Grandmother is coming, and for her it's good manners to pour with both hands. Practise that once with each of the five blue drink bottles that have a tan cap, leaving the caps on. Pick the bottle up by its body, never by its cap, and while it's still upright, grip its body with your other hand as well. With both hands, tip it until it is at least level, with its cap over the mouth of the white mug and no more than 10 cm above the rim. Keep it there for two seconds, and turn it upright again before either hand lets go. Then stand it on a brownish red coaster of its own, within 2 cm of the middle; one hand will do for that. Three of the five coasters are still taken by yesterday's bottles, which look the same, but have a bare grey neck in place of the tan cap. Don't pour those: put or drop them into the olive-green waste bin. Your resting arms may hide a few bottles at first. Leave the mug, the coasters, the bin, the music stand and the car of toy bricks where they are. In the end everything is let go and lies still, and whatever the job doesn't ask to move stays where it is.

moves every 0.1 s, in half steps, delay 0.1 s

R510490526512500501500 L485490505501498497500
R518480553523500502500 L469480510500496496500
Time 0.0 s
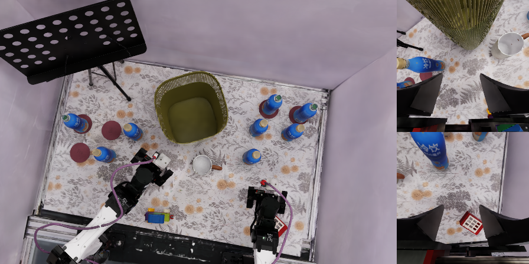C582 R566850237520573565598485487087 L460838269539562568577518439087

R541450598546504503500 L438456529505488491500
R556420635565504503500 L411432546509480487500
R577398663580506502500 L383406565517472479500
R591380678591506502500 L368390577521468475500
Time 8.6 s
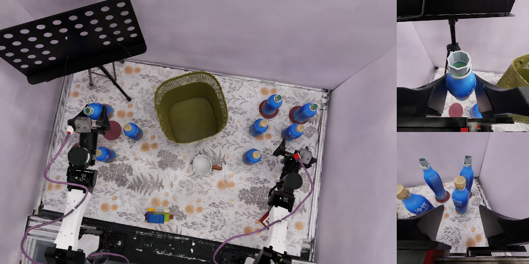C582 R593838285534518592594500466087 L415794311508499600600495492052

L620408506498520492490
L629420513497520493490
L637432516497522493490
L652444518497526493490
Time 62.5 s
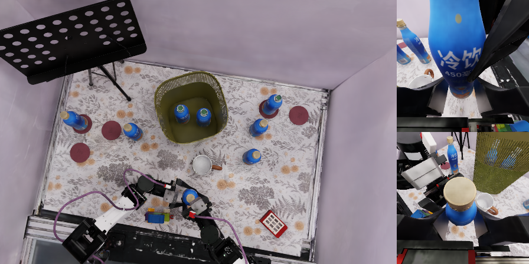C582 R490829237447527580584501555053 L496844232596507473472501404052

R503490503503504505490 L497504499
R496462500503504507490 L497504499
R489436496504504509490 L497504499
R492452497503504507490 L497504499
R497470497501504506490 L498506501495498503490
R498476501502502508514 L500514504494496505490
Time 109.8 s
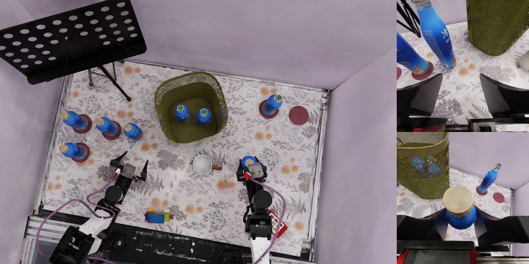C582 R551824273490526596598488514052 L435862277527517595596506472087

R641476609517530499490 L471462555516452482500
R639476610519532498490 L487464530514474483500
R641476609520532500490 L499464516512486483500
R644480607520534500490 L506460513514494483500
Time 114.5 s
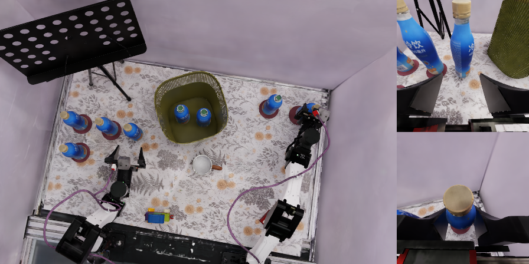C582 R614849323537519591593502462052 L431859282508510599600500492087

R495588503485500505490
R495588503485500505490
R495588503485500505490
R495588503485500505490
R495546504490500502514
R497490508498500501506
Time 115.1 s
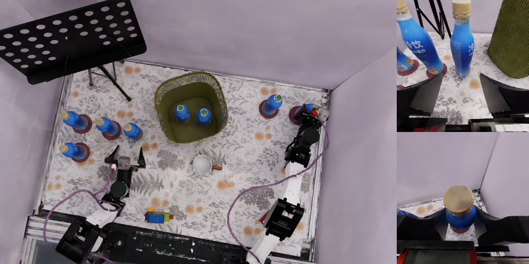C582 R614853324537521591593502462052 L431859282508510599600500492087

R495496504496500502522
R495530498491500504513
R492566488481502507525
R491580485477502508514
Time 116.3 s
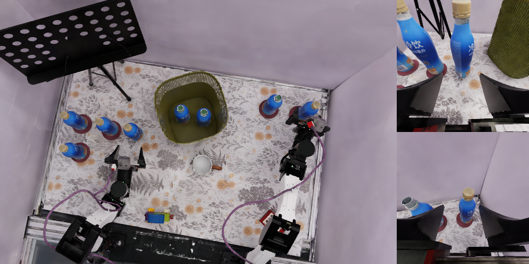C582 R603831314534509594594501466086 L431859282508510599600500492087

R348582486472472502500
R357608509471478504500
R399606511472484506500
R439602502469490505500
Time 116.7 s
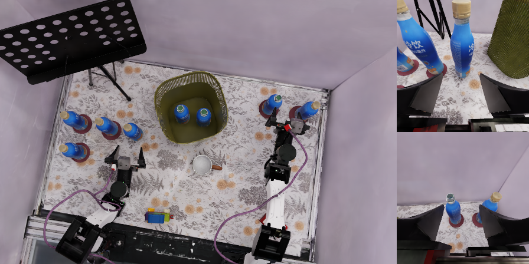C582 R577824316518503598598499482086 L431859282508510599600500492087

R481608493466498507500
R499614489463500506500
R508614488465502505500
R509614487465502505500
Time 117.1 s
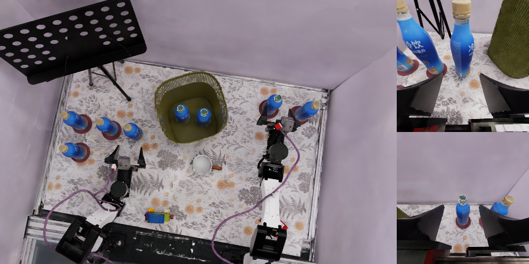C582 R574824316516503599599499484086 L431859282508510599600500492087

R508612488465502505500
R509614487465502505500
R508610488465502505500
R505602487468502506500
R501582484471502504500
R502554486479502503500
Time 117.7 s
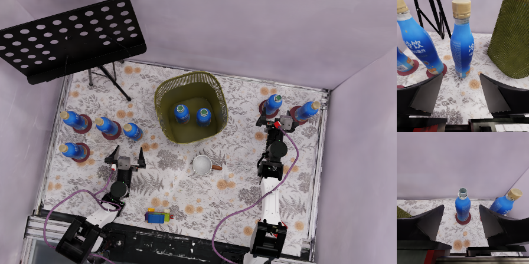C582 R574835316516513598599499484086 L431859282508510599600500492087

R502528490487502501500
R502510495
hold
R502496499
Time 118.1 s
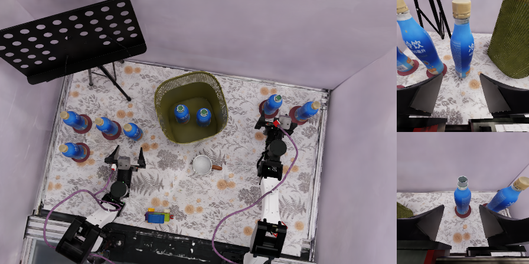C582 R574839315517519597599499483086 L431859282508510599600500492087

R500492500
R500492500
R500492500
R500492500
R500492500
R499492503
R499492503
R501492502
R501492502
R501492502
R500492500
R501498513
R504504522
R508524551503498501500
R515544581
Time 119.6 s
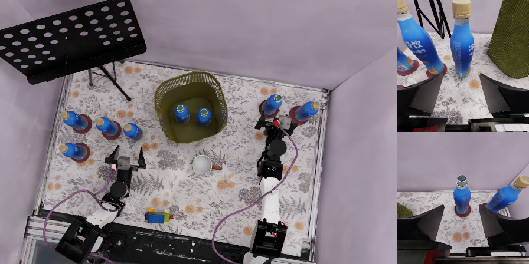C582 R574840316517519597599499483086 L431859282508510599600500492087

R517556598505498502500
R517562598
R513542576505498502500
R509520558507498501500
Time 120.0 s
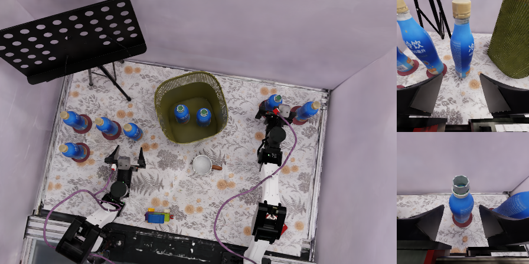C582 R577853329517520596598499483086 L431859282508510599600500492087

R504494533507498501494
R502482519509498500494
R500482513507498501489
R501488511505498502493
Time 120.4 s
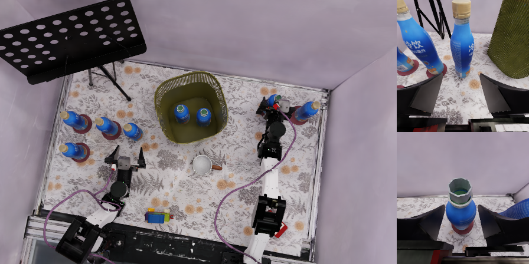C582 R577853332517519597598499483079 L431859282508510599600500492087

R501490511505498502489
R501490511505498502493
R501492511503498501489
R500496509503498501493
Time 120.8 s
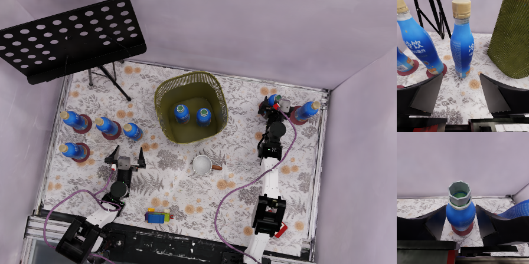C582 R578852333517517597598499482067 L431859282508510599600500492087

R498498505501498502485
R496502502501498502489
R498502501499498503460
R500502500498500501460
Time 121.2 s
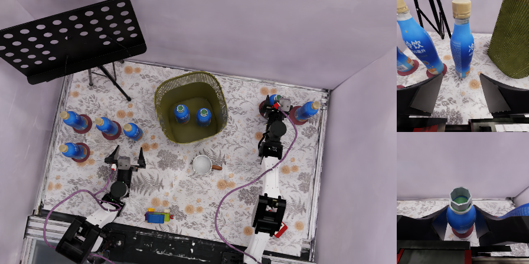C582 R578851334516516597599499484054 L431859282508510599600500492087

R500438496513500499460
R500372491529500496460
R499386494525500497460
R500402496521500497460
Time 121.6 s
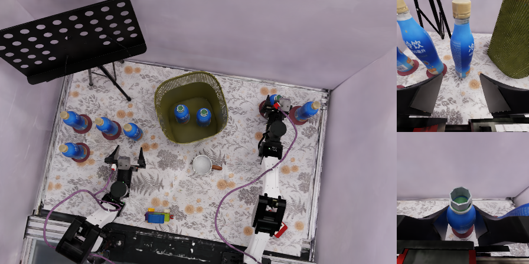C582 R577851334516516597599499484052 L431858282508510599600500492087

R500402496521500497490
R500402496521502497490
R500402496521500497490
R500402496521500497490
R500402496521500497490
R500402496521502497490
R484408490517498499490
R466414483511494499490
R450364481517490499490
R439322482523486498490
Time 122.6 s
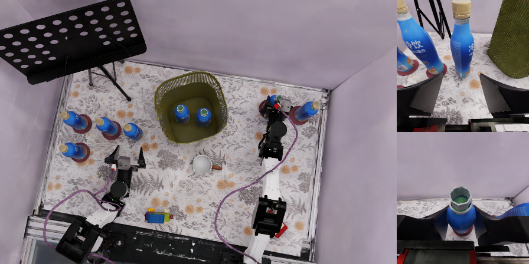C582 R577847332516517597599500484052 L431858282508510599600500492087

R423290476528482498490
R404270469530480497490
R393262464532478498490
R391262460530478499490
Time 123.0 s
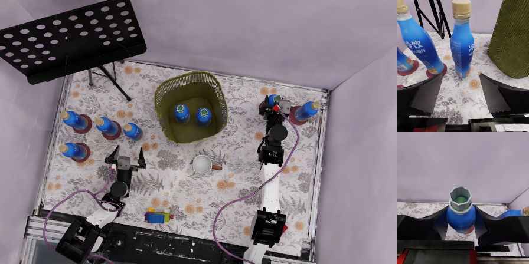C582 R570829329511512599599500489052 L431858282508510599600500492087

R394268457529478500490
R401278453526480499490
R405292451524482500490
R403306452521482502490
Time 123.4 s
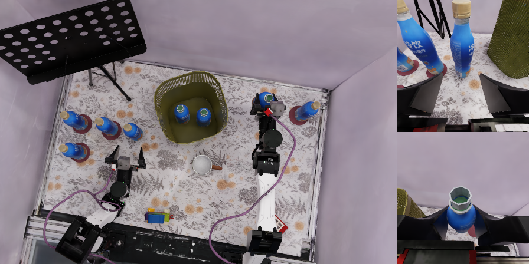C582 R555798324501502600600500499052 L431858282508510599600500492087

R398324455518484501490
R391336456516484501490
R375350443516482501490
R362362436516482501490
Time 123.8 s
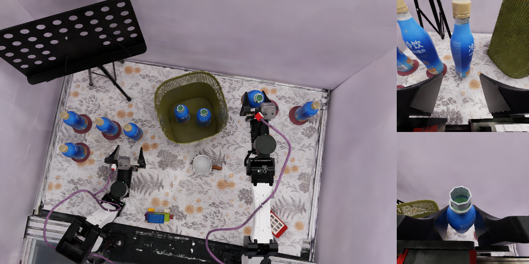C582 R540774318491495599600500509052 L431858282508510599600500492087

R354438446503480501490
R353500453490482498490
R353552464480480496490
R357578467477478493490
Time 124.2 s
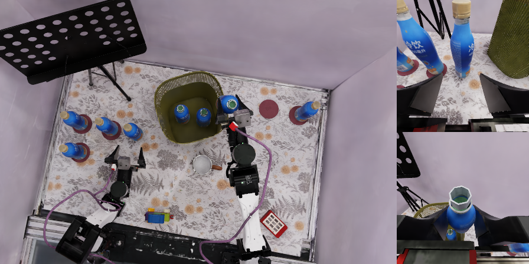C582 R519768312480496598598500520052 L431858282508510599600500492087

R367606475474476492490
R375622483476476491490
R398620485478480490490
R415608488481484491490
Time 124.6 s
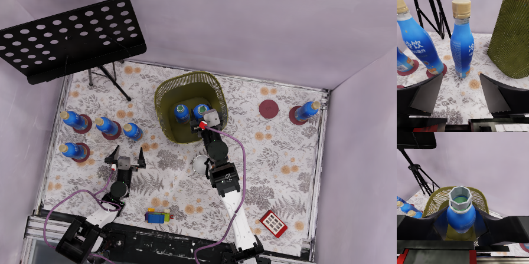C582 R499788308468515593594500533052 L431858282508510599600500492087

R446540494497490497490
R471486500507496501490
R485470505512498503490
R488470508512500503490
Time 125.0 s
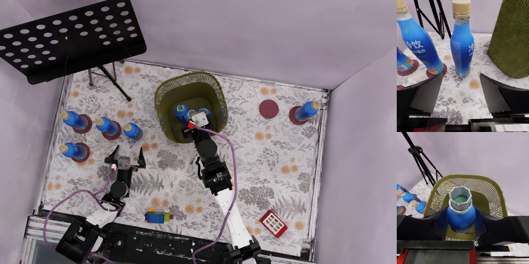C582 R492798306464523590593500537052 L431858282508510599600500492087

R487470506512498503490
R488470508512500503490
R487470506512498503490
R488470508512500503490
R487472506512498503490
R487472506511498504490
R489478505510498502490
R491484504507498501490
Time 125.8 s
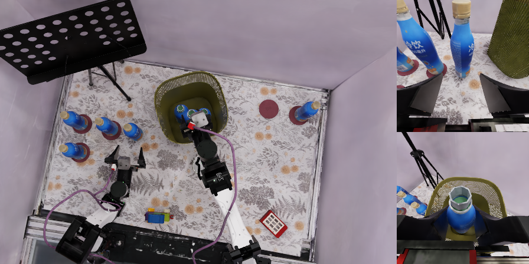C582 R491795307463519591593500537052 L431858282508510599600500492087

R493496503
R497508503
R501512502
R501514502
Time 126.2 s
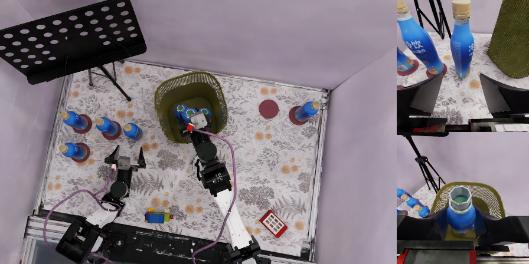C582 R490792307462516591592500538052 L431858282508510599600500492087

R501512502
R501512502
R501510502
R503508501
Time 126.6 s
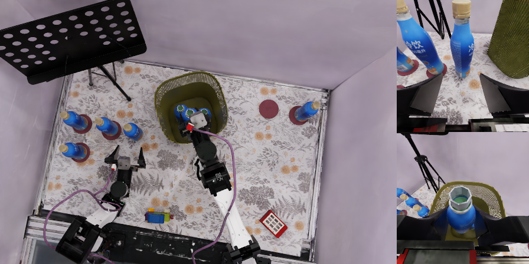C582 R490793307463516591592499538052 L431858282508510599600500492087

R502506499
R502506499
R502504499
R502504499497502499514 L502506510
R502504499497502499506 L503512521
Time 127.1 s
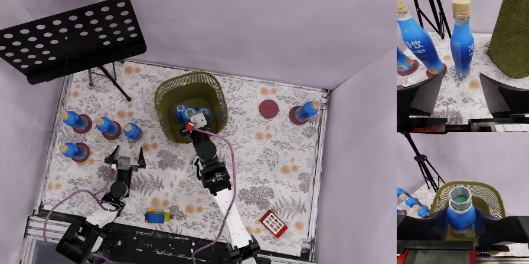C582 R490793307463516591592499538052 L431858282508510599600500492087

R502506499497500499522 L506534552
R502514499495500498513 L509554577
R503540497487500495525 L506566594502500499500
R503550497481500493514 L506564594
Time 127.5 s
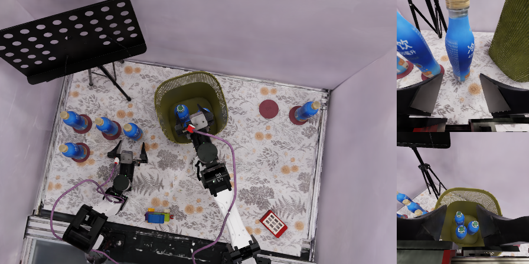C582 R490788308462509592592499538077 L432867291508513599600501492087

R503550497481500493510 L508540574507502497500
R503552497481500493500 L505522555510504498500
R501540484487500495500 L502506528508502498494
R498526472492498497500 L498500514506502499494
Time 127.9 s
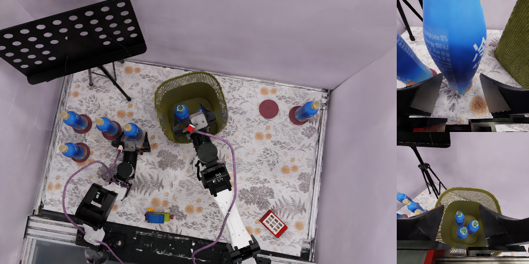C582 R490789308462510592592499538086 L434872301509510599600499491086

R500522447493498499500 L496502506503500501489
R500508425 L494504505501500502493
R501494394498496501500 L493508503501498502489
R506488374500496500500 L493508503501498502493
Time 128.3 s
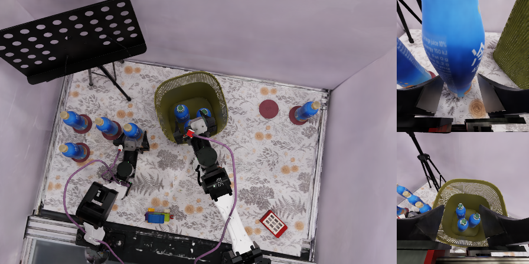C582 R490793299461515591592499540086 L434872301510509599599499490074

R511502358495496498500 L493508503501498502489
R514520355489496496500 L493508503499500503493
R513530357489496494500 L497502503500500500485
R514542359486496493500 L500496504500500500489
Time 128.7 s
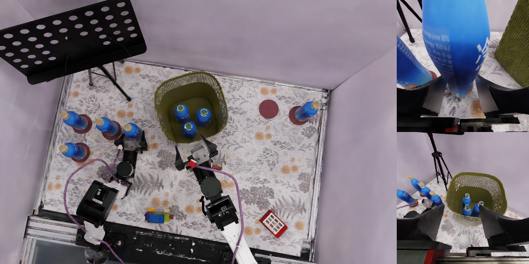C582 R491788278457513589590499544086 L433873301509509599600499491062

R515552361483498492500 L503498501500500500460
R515556361483498492500 L503498501500500500460
R518556364483498492500 L501448493511500499460
R519558365483498492500 L499398483522500499460
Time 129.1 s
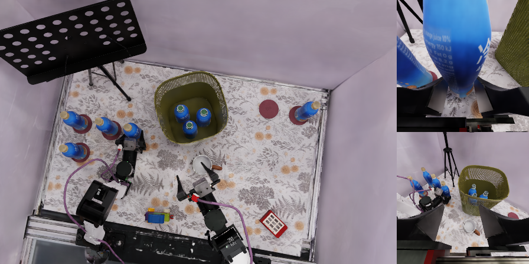C582 R492787255452513587587498548086 L433873302510509599600500490053

R519560383487498495500 L500396491522500499460
R517564399490496498500 L503396503524500495460
R517584422491494500500 L507402515529500491490
R513598437493490499500 L509416514526500490490
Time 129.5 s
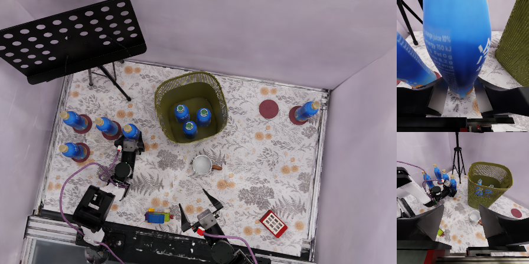C582 R494788234447510584584498554086 L432870300510510599599503490053

R517622461493492499500 L510416513526500490490
R519632478496492500500 L510416513527500487490
R514632491495494498500 L510414513527500487490
R508624498494494496500 L511414515527500487490
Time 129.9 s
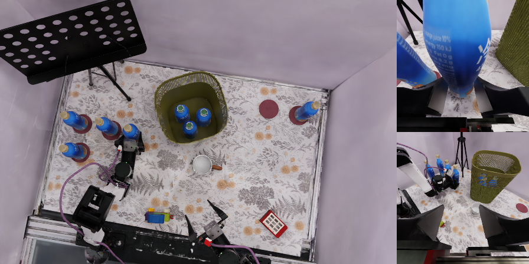C582 R499806225443511582582499557086 L432870300510511599599504490053

R500594500494494496500 L538424491521518488490
R496580502491496495500 L565438468515536491490
R495558503490496493500 L595450425507562492490
R495544503490498493500 L621474385498584496490
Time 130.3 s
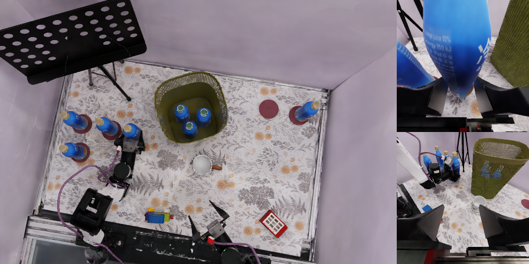C582 R500815225442512581581499558086 L437862299519505598598501481053

R495534503490498493500 L638490346491604500490
R495534504490500493500 L648490328489616501490
R497534503490500493500 L655466331495620498490
R497534503490500493500 L661444339501622497490
